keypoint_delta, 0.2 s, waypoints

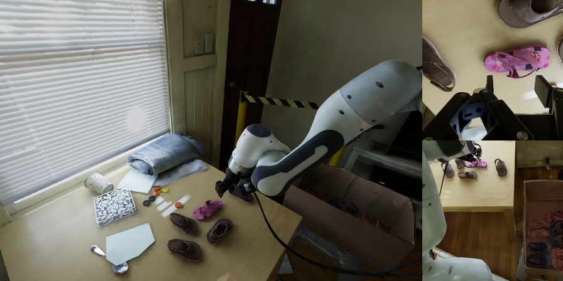R 79 610 602, -21 96 20, -84 -8 -53, 53. Camera 754, 2 52 85, 100 -3 0

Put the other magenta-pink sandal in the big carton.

R446522501499500498501499512
